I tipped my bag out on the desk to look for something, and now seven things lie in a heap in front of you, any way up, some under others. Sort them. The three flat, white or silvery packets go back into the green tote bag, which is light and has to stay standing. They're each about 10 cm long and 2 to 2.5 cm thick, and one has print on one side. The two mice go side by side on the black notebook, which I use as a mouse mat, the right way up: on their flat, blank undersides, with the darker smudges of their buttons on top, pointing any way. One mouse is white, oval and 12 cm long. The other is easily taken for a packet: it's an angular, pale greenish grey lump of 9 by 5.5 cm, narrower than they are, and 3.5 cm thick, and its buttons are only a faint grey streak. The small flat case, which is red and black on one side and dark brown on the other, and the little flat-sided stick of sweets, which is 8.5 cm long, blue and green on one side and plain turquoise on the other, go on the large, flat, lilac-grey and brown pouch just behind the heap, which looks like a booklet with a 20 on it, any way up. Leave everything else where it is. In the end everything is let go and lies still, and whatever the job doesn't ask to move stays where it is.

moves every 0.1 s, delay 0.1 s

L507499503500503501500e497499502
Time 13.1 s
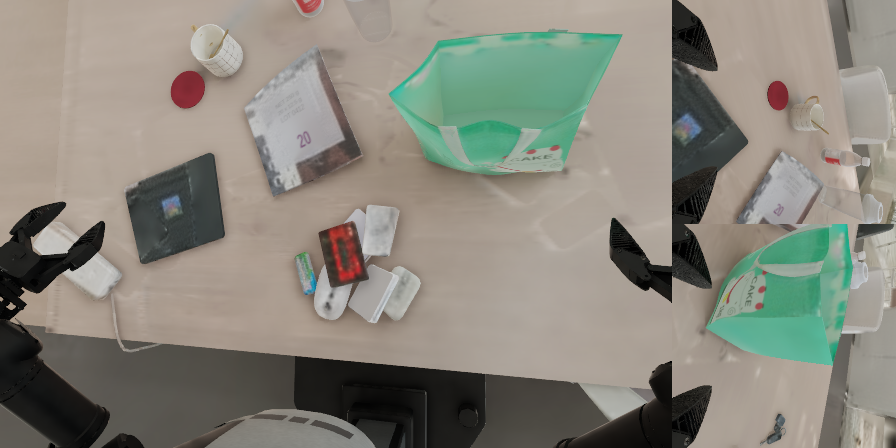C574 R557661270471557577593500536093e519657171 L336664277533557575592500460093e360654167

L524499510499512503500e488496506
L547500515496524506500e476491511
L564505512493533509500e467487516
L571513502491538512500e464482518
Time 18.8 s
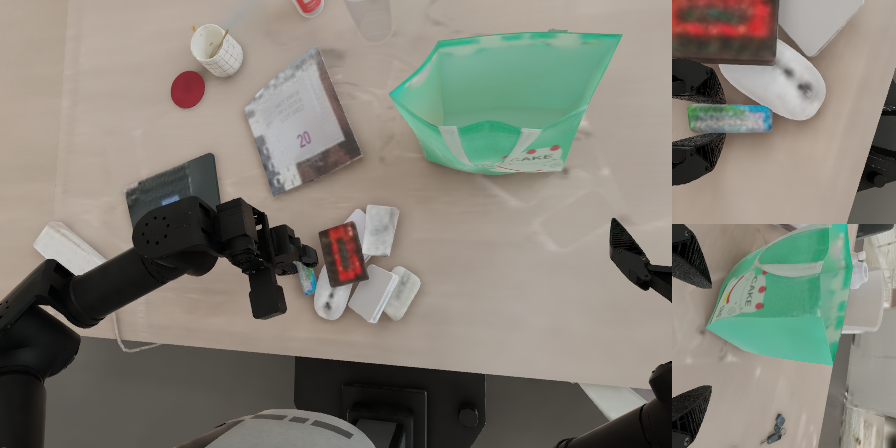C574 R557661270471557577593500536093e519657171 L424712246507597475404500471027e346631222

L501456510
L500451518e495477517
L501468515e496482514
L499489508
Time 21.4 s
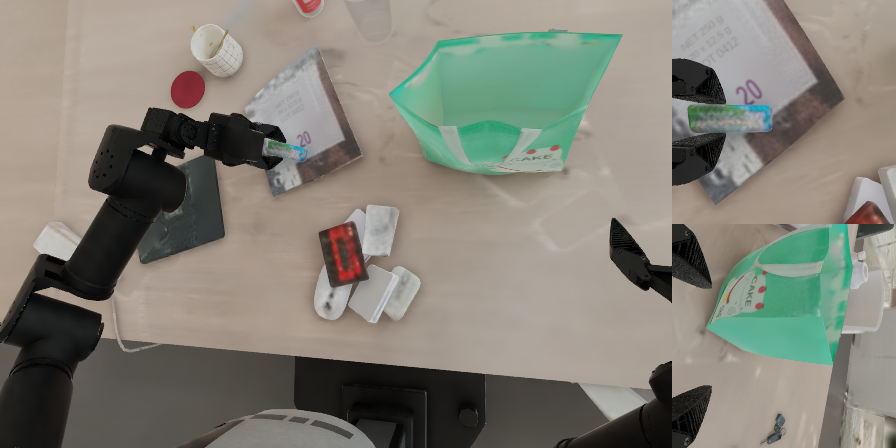C574 R557661270471557577593500536093e519657171 L416704307534594507472517406027e355634226

L502515499
L501509499500500500517
L501504498500500500517
L501501498500500500515
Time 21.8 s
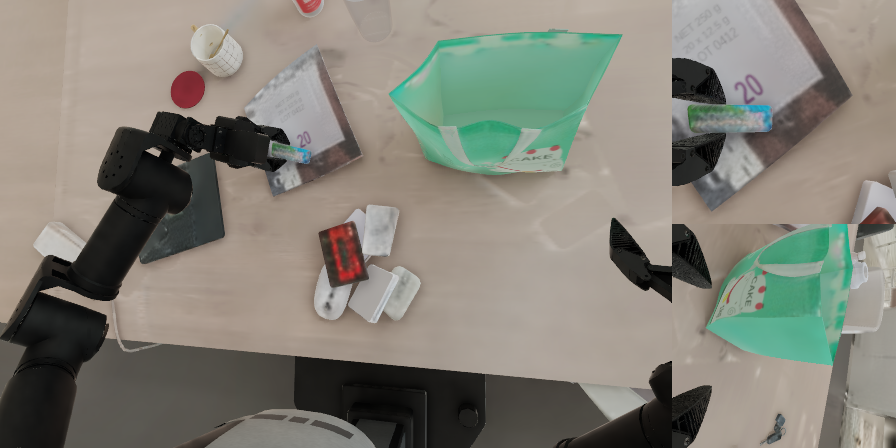C574 R557661270471557577593500536093e519657171 L416708307534594507472517406037e356635225

L500500500500500500507
hold
hold
hold
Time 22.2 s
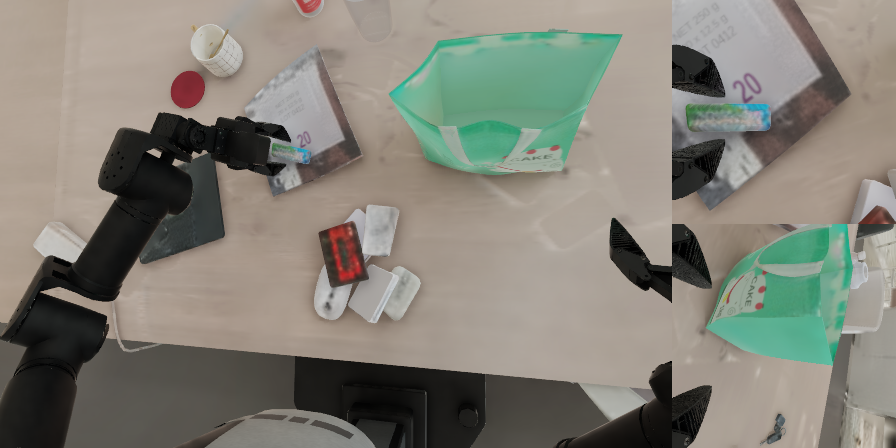C574 R557661270471557577593500536093e519657171 L416708307534594507472517406043e355635225

hold
L499483500
L500465500
L501459502501500500540
L502464502501500500540
L501468500500500500540
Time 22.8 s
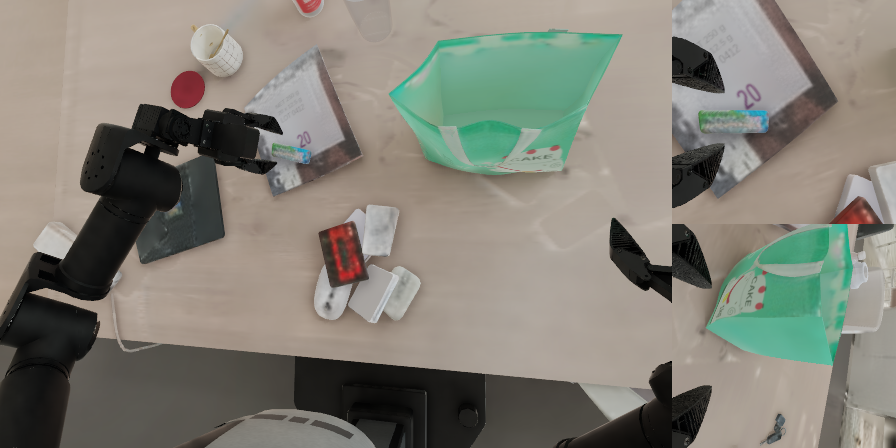C574 R557661270471557577593500536093e519657171 L416697307534594507472517405061e353633226

L501467501500500499522
L501479501501501499510
L500492502
hold
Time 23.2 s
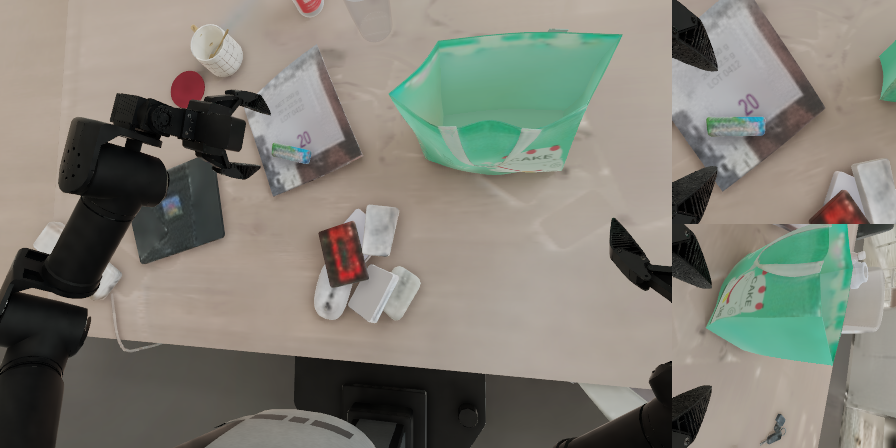C574 R557661270471557577593500536093e519657171 L416687307534594507472517406092e352630227

hold
hold
L510501493499504500500e502500502
L533505474497515501500e507500505
L559509447495529502500e513499510
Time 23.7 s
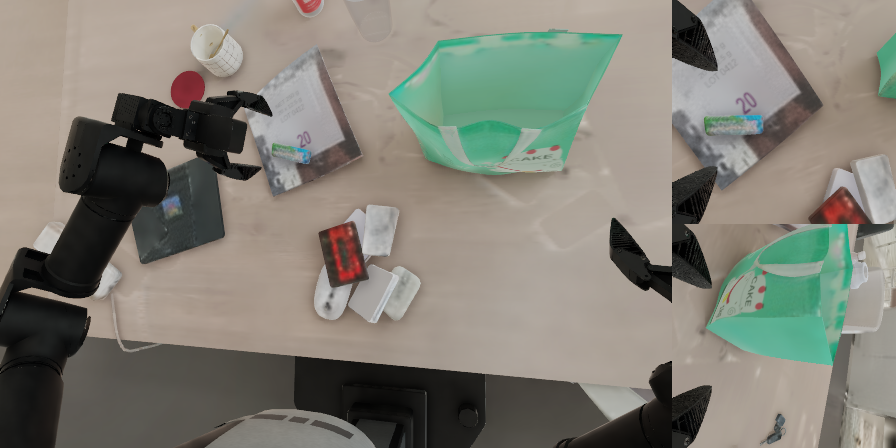C574 R557661270471557577593500536093e519657171 L420688303534594503464516408092e353630228

L573513422494541502500e517499513
L568516404492547503500e519498514
L552516398492548505500e520497514
L532514405493544505500e518496513
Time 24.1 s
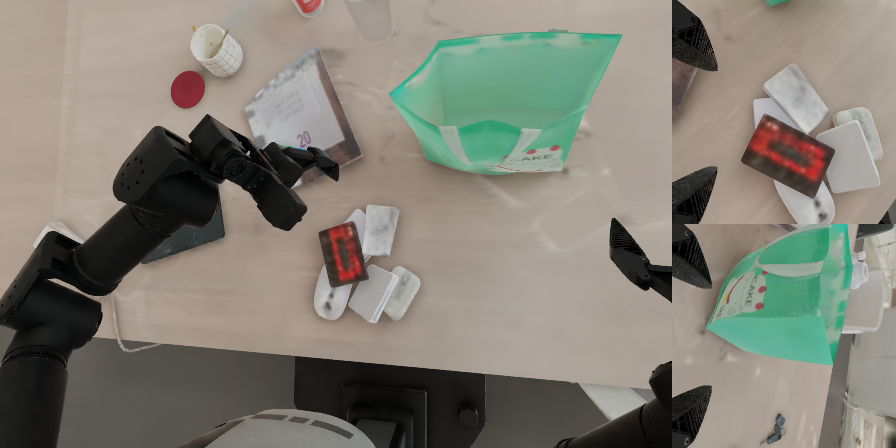C574 R557661270471557577593500536093e519657171 L443693272526594478422507438092e358630232

L515511423494535504500e514496510
L504508451496522504500e509498506
L501503479498509502500e505499503
L501500495
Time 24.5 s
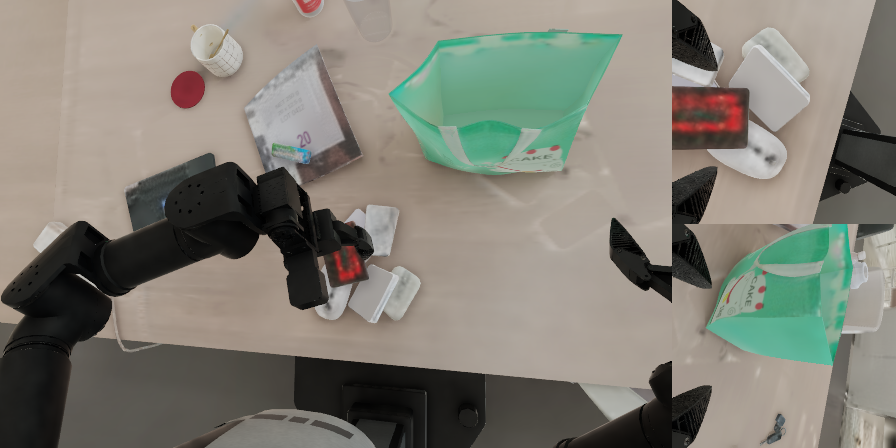C574 R557661270471557577593500536093e519657171 L448696245508593464403499476092e363628235

hold
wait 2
L500506499
L500512500
L500516500
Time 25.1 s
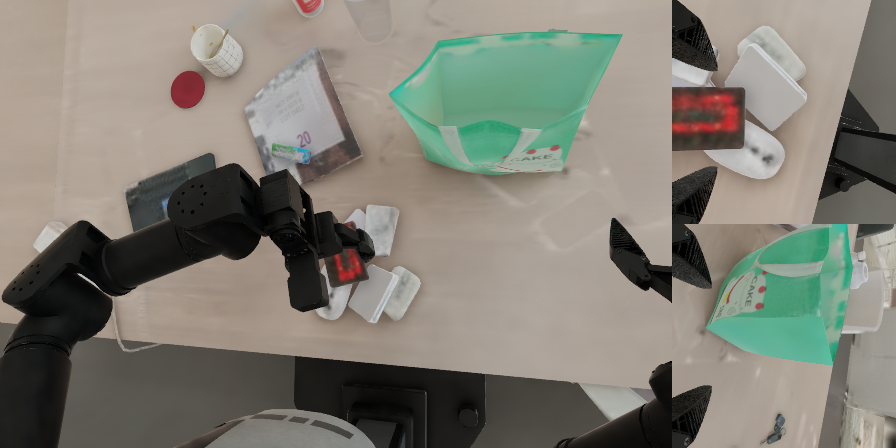C574 R557661270471557577593500536093e519657171 L448698246508593464403499476092e364628236

L500516499e502495505
L500516499e501493506
L497516501501501502500
L498516500
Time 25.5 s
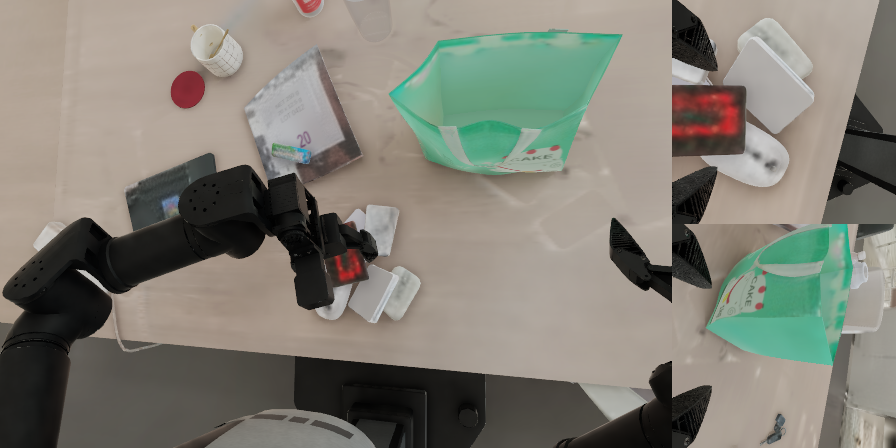C574 R557661270471557577593500536093e519657171 L448704246508593464403499476092e364628236

L500511499
L499505499500500500460
L500502499500500500460
L500501499500500500460
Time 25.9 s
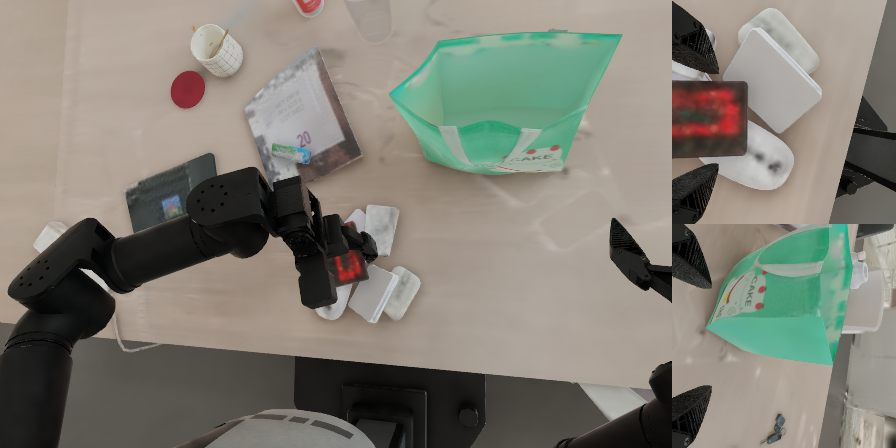C574 R557661270471557577593500536093e519657171 L448707246507593464403499476074e365628236

L500501500500500500460
L500501500500500500460
L500501500500500500460
L500485500
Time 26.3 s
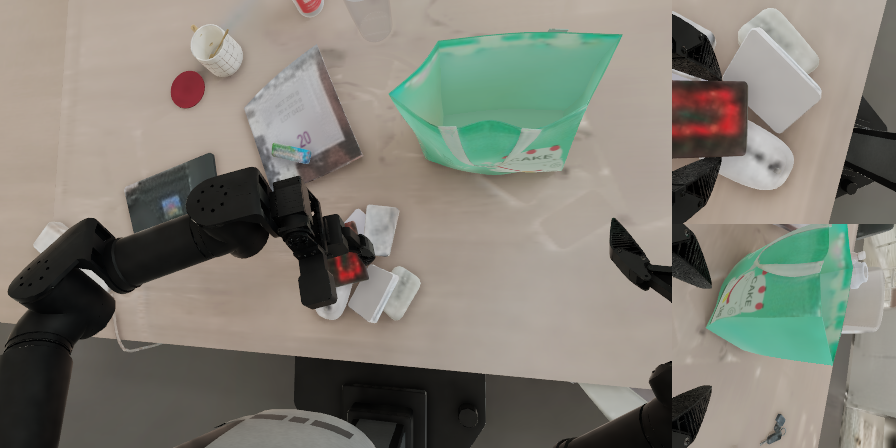C574 R557661270471557577593500536093e519657171 L448707246508593464403499476075e365628237

L500470500
L502455509
L502450516e495471517
L501468514e496477513
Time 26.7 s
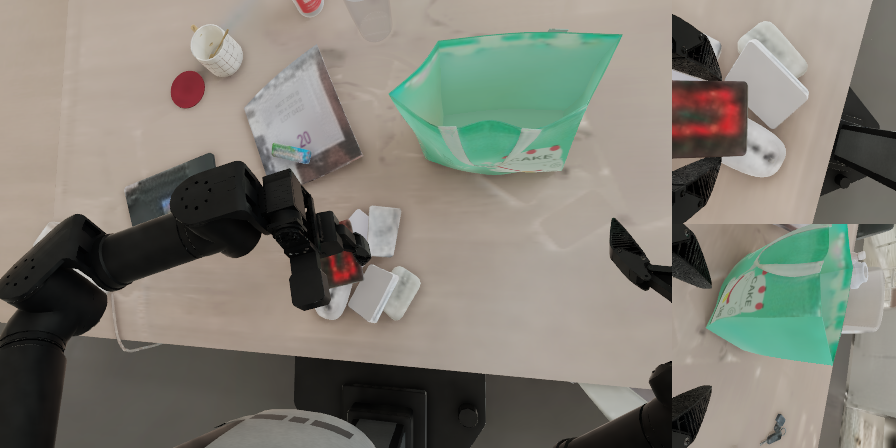C574 R557661270471557577593500536093e519657171 L448693247508592463403498476075e364624238

L499488508
hold
hold
hold
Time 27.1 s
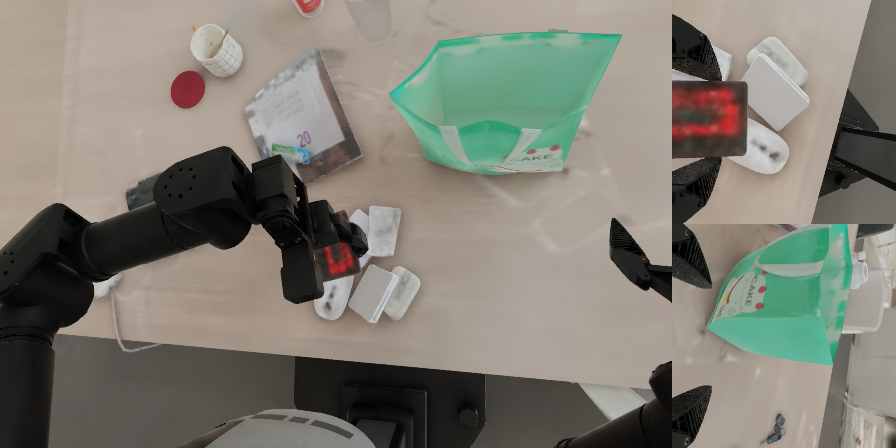C574 R557661270471557577593500536093e519657171 L448690249508593464403499476075e363620241

L501500507501498499490e500500500
L506501527503491498490e503501500
L510501556506482496490e506503501
L510501579507475494490e510505501
L503501594508470493490e512506501
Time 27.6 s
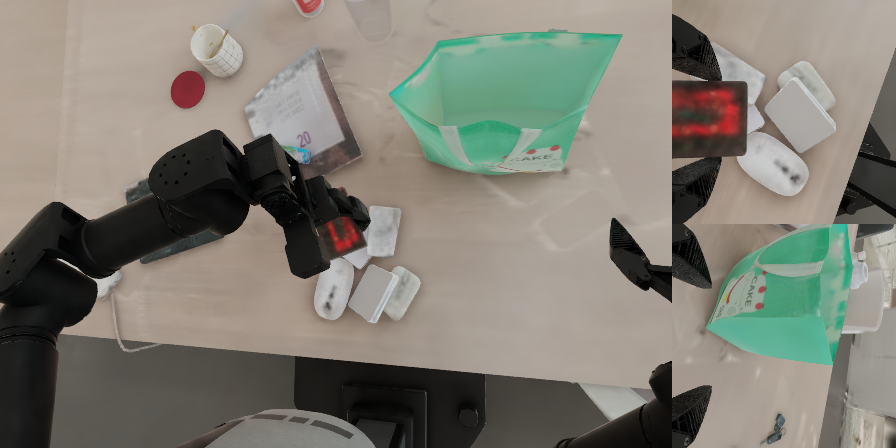C574 R557661270471557577593500536093e519657171 L451691264517594471408504460075e365621241

L491503601507465493490e513507501
L477506599506464493490e513507500
L465511590505464494490e512507500
L458516574503467496490e512507499
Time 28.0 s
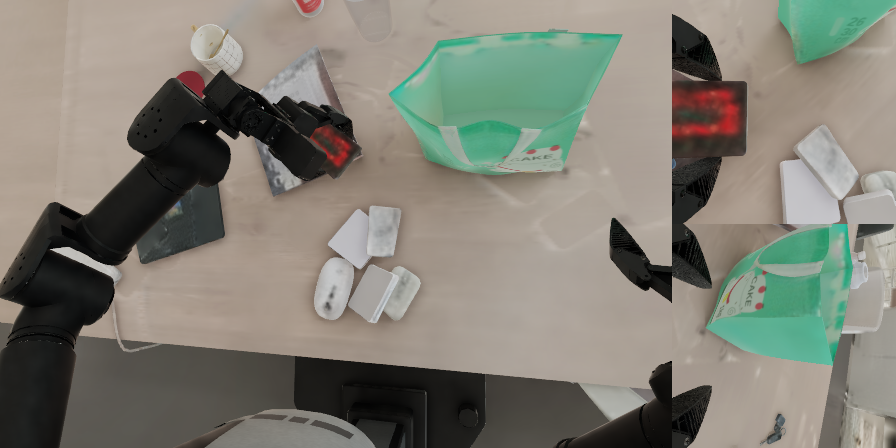C574 R557661270471557577593500536093e519657171 L445694308535593497443519420075e370624241

L458519554500472497490e511506499
L464517536499479498490e509505499
L477512520499487499490e505503499
L493504508500494499490e502501500
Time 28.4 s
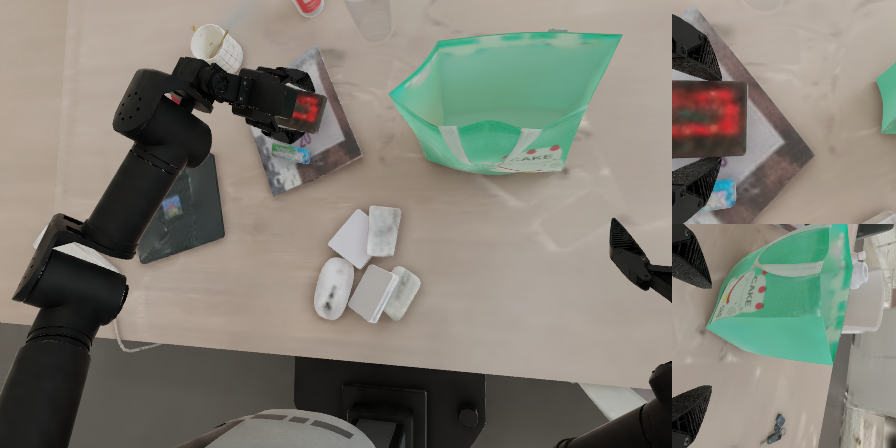C574 R557661270471557577593500536093e519657171 L430700325536593508470520407075e373625241

hold
hold
hold
hold
